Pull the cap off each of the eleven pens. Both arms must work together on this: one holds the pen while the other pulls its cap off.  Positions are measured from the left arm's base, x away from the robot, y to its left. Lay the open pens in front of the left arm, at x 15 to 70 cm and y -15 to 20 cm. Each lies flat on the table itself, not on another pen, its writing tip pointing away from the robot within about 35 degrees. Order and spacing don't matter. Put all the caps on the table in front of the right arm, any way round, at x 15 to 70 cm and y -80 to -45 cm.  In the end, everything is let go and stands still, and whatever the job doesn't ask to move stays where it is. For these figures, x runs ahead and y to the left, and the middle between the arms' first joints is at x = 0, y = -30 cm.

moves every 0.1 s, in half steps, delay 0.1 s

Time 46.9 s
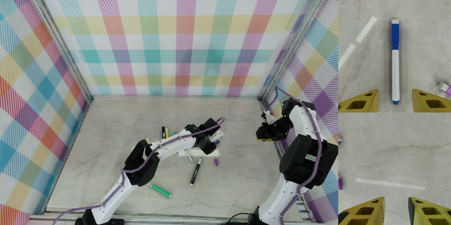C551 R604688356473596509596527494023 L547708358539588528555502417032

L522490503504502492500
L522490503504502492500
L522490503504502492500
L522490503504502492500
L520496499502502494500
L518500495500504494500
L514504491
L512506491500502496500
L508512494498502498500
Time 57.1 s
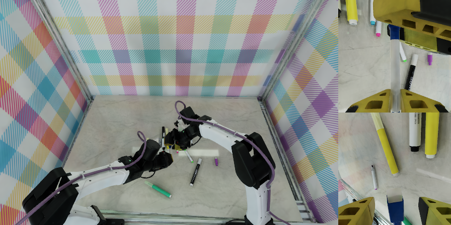C551 R494695354433574496575566493043 L498694335559569541576436499009

R501502514508502500500
R501502512506502500500
R501502512506502500500
R501502510506502498500
R501502512506502498500
R501502510506502500500
R501502510506502500500
R501502510506502500460
R501502510506502500460
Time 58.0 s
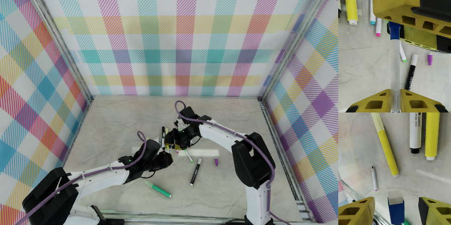C551 R494695355433574497574566494033 L498694335559569541576436499009

R501502510506502500478
R501502510506502500489
R501502510506502500489
R501502510504502500489
R500502508
R500502508
R503498522510504499490 L499508490496504502493
R506494536516506499490 L501514478492506502493
R509488554522510501490 L500522464486510505493
R512482571530514500490 L499532452480514507493
R513472591538516502490 L498540434474518507493
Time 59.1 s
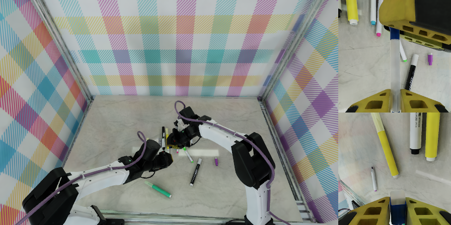C551 R494695355434575498575566495012 L498695335559570541577436499009

R516462609544520504490 L498550418466524510493
R521452631552524503490 L497558400461528512493
R526444651560528505490 L496566382455532512493
R578452646553524487490 L456562426461528528493
R630462643546520469490 L414556469466524544493
R679470637538518452490 L378552506471520558493
R700492577511510443490 L349538558487508565493
R686534500483496435490 L359510592503506562493
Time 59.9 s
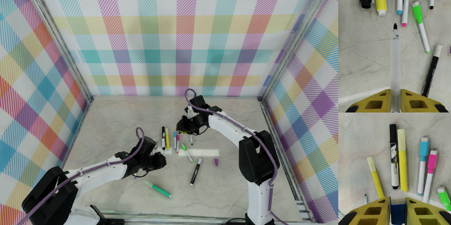C551 R507689373441578519579561498012 L489700334552580530584446500009

R674558461464490432490 L365502599509508564493
R678564453458488430490 L361504602511508565493
R688556454458490430490 L357506604511506565493
R670562455460490434490 L369526591511506563493
R646572454463490438490 L384544582509506560493
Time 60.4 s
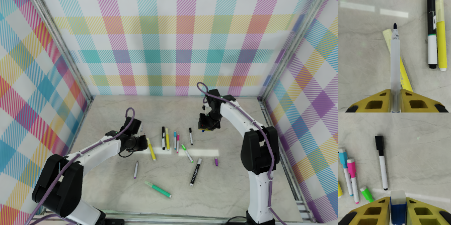C551 R538695378472595512596529493012 L464699357523589539597475500009

R596582455470490456490 L424568548504506546493
R560584463476492471490 L458574532506506530493
R536568468483494483490 L481558521507506518493
R525560475489496489490 L487550511505504512493
R519548481491496490490 L488538509502502508493
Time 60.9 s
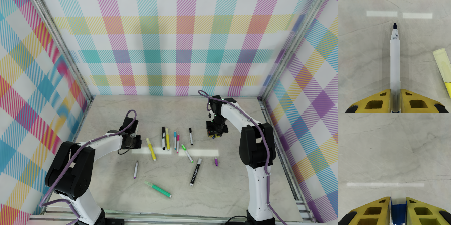C551 R554709374494600498600506493012 L451711366503590543600498497009

R517540483494496492490 L490530507500502508493
R517534485494496492490 L490528503498500506493
R519532481492496492490 L488530499496500506493
R519532479490496493490 L488534495496500508493
R519532477490498493490 L488536495494500508493
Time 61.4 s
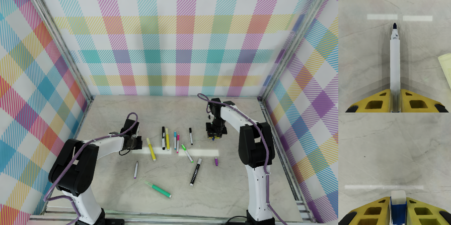C551 R554713375495600500600505494012 L451714368503589545600498497009

R519530475490498493490 L488530495494500508493
R519526475490498493490 L488522495496500506493
R517522477490498495490 L488516495496500506493
R517520477490498495490 L488516493496500506493
R517520475490498495490 L488514495494500506493
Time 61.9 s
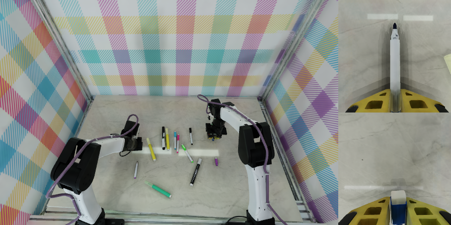C551 R554715375495600500600505494012 L451717368503589545600498497009

R517520475488498495490 L488514493494500506493
R517520475488498493490 L488514493494500506493
R517518473488498493490 L488514493494500506493
R517516475490498495490 L488514493494500506493
R517514475490498495490 L488514493494500506493
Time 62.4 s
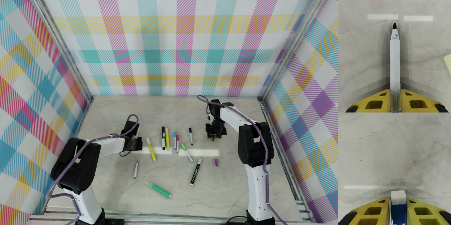C551 R554715375495600500600505494012 L451717368503589545600498497009

R517514475490498495490 L488514493494500506493
R515514475490498495490 L488514495494500506493
R517514475490498495490 L490512495494500506493
R517514475490498495490 L492508494496500504493
R517514475490498495490 L492506494
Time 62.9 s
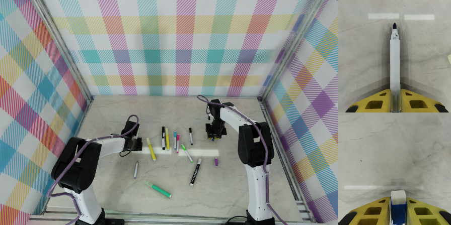C551 R554715375495600500600505494012 L451717368502590545600500496009

R515514475490498495490 L492506494
R515514475490498495490 L492506494
R515512477490498495490 L492506494
R515510479492498494490 L492506494
R515510479492498494490 L492506494
R515510479492498494490 L494506494
R513510481492498494490 L494506494
R513510481492498494490 L494506494
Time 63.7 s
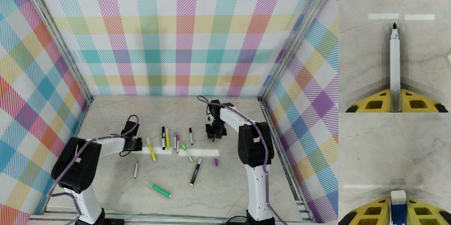C551 R554716375496600499600504494012 L451717368502590545600500496009

R511508483492498496490 L494506494
R511508483492498496490 L494506494
R511508483492498496490 L494506494
R509500485494498496514 L496498498498500502530
R509492487496500496513 L498490500500500500530
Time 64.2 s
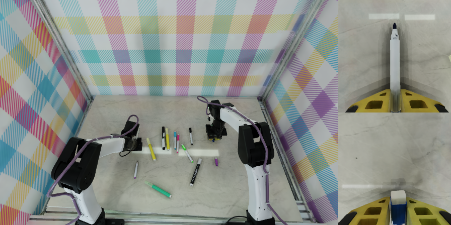C551 R555716374496600499600503495012 L451717368502589545600500496009

R510470493502500498510 L500468506508500498523
R508448498508500500500 L507446512514500495500
R506424500514500501500 L515412517524500491500
R506398500520500501500 L523380521531500488500
R505376472519500515500 L576378498525480479500
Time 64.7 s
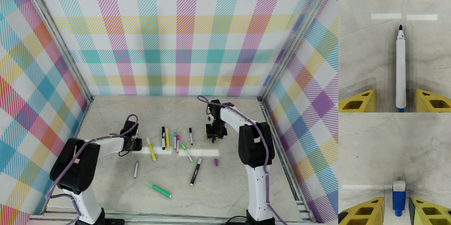C551 R555715374497600499600503495023 L449716368500589545600502497037

R503370444511502527500 L629398469511460473500
R502384424502502538500 L657442448491446472500
R498400418496500542500 L653468442481438473500
R492422418498498534500 L582518456475442485500
R486434421499496526500 L526556461472452499500
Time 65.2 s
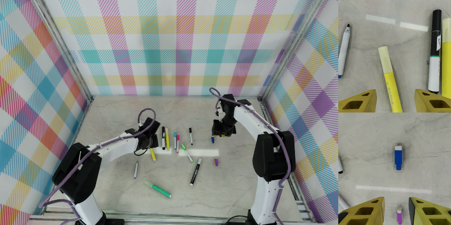C551 R557696367483598508598518493023 L473703363500588547598491515037

R485448443503496518500 L497542472480468503500
R488458467503496514500 L503510486492482498500
R493470478503498510500 L516478501504490492500
R495478482500498508500 L522470509508494492500
R497478482500498506500 L525470511508496492500
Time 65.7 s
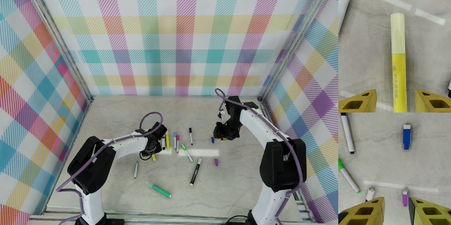C551 R556691360476597508597524495023 L471713357490593534595499532037

R497476484500498506500 L527470511510498491500
R497476484500500506500 L527470511508498492500
R497476486500500506500 L524472509508498492500
R497476486500500506500 L525472511508498492500
R497476484500500506500 L524472509508498492500
R497476484500500506500 L524472509508498492500
R497476484500500506500 L524472509508498492500
R497476486500500506500 L524472509508500492500
R497476486500500506500 L524472509508500492500
R497476486500500506500 L521474509508500492500
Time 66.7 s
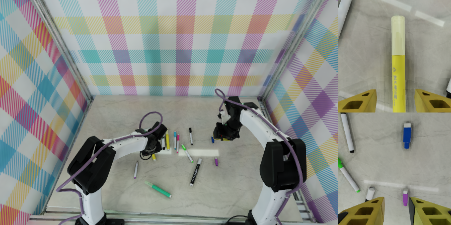C551 R555691360476597508597524495023 L471712358490593535594498533037

R497476486 L521474509508500492500
R497476488 L521474509506500492500
R499476488 L521474509506500492500
R499476488 L521474509506500492500
R499476488 L520476507506500492500
R499476488 L518476507506500492500
R499476488 L518476507506500492500
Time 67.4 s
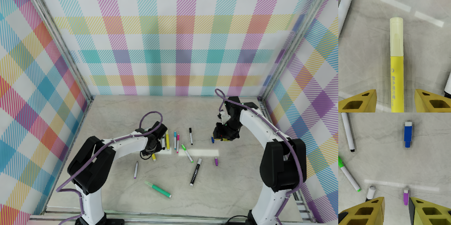C551 R555691360475597507597525495023 L472712358490593535594498533037

R499480490 L520476507506500492500
R500488494 L520476505506500492500
R498498496 L520476505506500492500
R500504498 L518476507506500492500
L518476507506500492500
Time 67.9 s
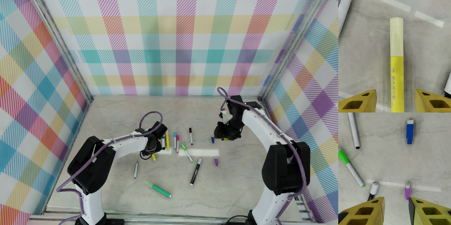C551 R555688358474596509596527495023 L472712358490593535594498533037

L518476507506500492500
L520476507506500492500
L516482503504498492500
L512486501504498494500
L508492500502498494500
L508494498502498494500
L508500498500498494500
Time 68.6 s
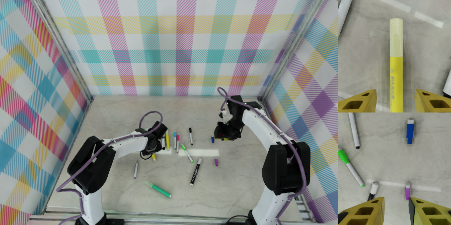C551 R555688358474596508596527495023 L472712358490593535594497534037

L510506493498498494500
L512510491496500494500
L509514489494500496500
L509520489494500496500
L507524488492500498500
L507528488492500498500
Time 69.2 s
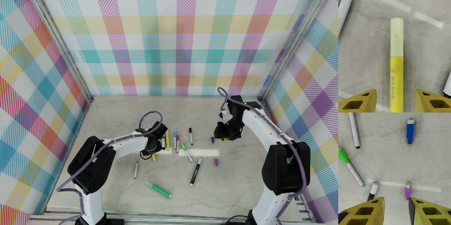C551 R555688358474596508596527495023 L472712358490593535594497535037

L507530488492502498500
L507528488492502498500
L507528488492502498500
L507530486492502498500
L507528486492502498500
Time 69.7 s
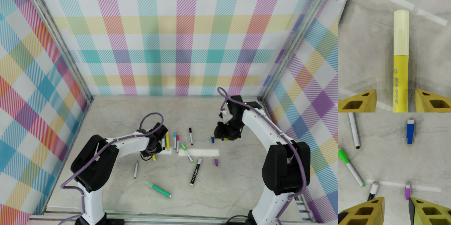C551 R555688358474596508596527495023 L471715357488594532594500535037

L507528486492502498500
L507530486490502499500
L507530486490502499500
L507530486490502499500
L500500500500500500500
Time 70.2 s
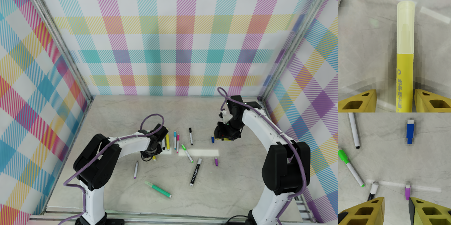C551 R555688358474596508596527495023 L471718357487594530594502535037

hold
L500500500
L502498500
L502496500
L502494500
L502494500
L502494500
L502494500
R498500500500500500520 L502494500500500500463
R500500500500500500520 L502494500500500500463
R500500500500500500511 L502494500500500498484
L502494500500500498487
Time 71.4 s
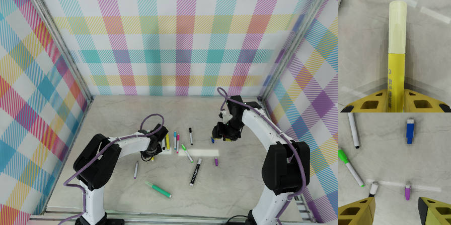C551 R555688358474596508596527495042 L471718357487594530594502535015

L502494500500500500487
L502494500500500500487
L502494500
L502494500
R470492500502498508500 L506470506506500496490
R442484499505498516500 L511448511512500491490
R398470497506496530500 L523402513523506473490
R362458497508496540500 L537356514532512456490
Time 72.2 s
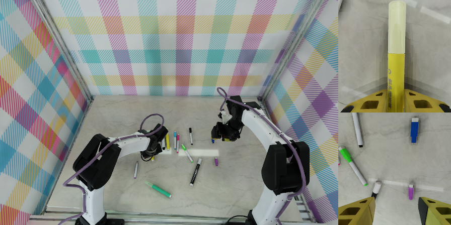C551 R552688358470595507595530495043 L471716357487594531594501535015

R340444498510496546500 L563352485531524436490
R336436503513498549500 L586374457526536427490
R336432507513500553500 L608418428516548423490
R336430509511502555500 L630440415510554423490
R350452510505502548500 L638450415508556425490
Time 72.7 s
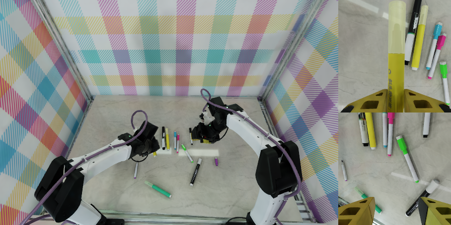C551 R525683355448585504585552499043 L479694350523587544591465522015

R364474511498502540500 L638448421510554427490
R395504514493504526500 L605472448505542442490
R419526518491504517500 L577494470500532456490
R447512521497504510500 L552490489502520468490
R463490522505504510500 L540492496503514478490
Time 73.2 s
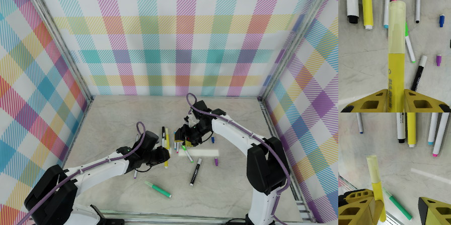C551 R507685353436577498577564495043 L493693338553578534582442504014

R471470522511502511500 L532490496503512484490
R471464522515500511500 L528490499503510486490
R473464519513500511500 L524492499503508486490
R473466519513500509500 L524492499503508486490
R473466517513500509500 L524492499503508488490
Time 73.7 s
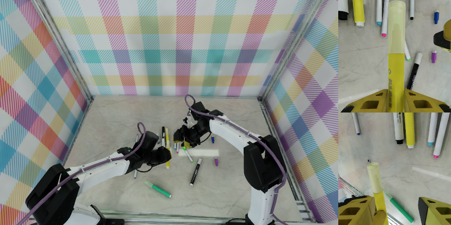C551 R505688354436577497577563491043 L495693338558575532579439502014

R473466517513500509500 L522492497503508488490
R473466517513500509500 L522494497503508488490
R473466517513498509500 L522494497503508488490
R475466517515498509500 L522494497503508488490
R475466517515498509500 L522494497503508488490
R473466517513498509500 L520494497501508488490
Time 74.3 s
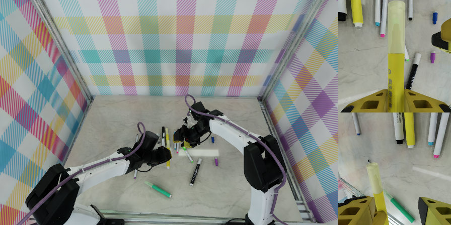C551 R505688354436577497577563491043 L496693338558575532578438501014

R475466517513498509500 L518494499501506490490
R475466517513498509500 L516494499504506492490
R475466517513498509500 L516494499504506492490
R475466517513498509500 L516494501504506492490
R475466517513498509500 L516494501504504492490
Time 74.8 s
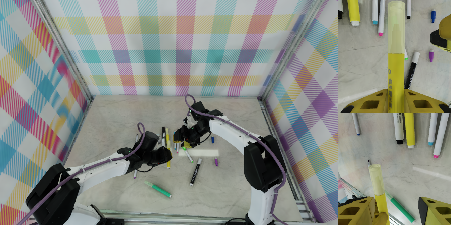C551 R505688354436577497577564491043 L496693337559574531578437501014

R477470517513500509500 L516494501504506492490
R483478513510500507500 L516494501504504492490
R490486507506500504500 L514494501504504492490
R496488504 L514494501504504492490
R496488502 L514494501504504492490
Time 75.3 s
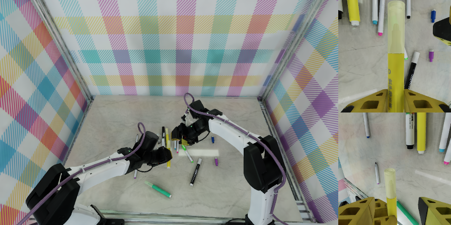C551 R502685356434575500575566495043 L496693338560574531578437501014

R496488502 L514494501504504492490
R496488502 L514494501504504492490
R480508501 L508494500502502496490
R462528500500498500500 L502492498500500498490
R452544501 L500494498
R452560503 L500494500
R464554508 L502494498
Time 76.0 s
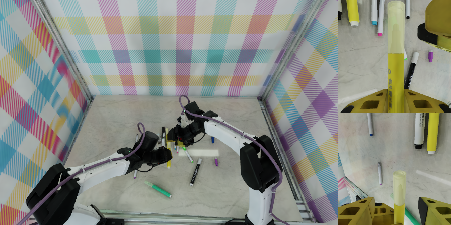C551 R496688354433574498574567497043 L497693338560574531578437501014

R475544511500504496500 L502494498
R489530513502504496500 L502494498
R497524510502504494500 L502494498
R503516510504504494500 L502494498
R505514510504504494500 L502494498
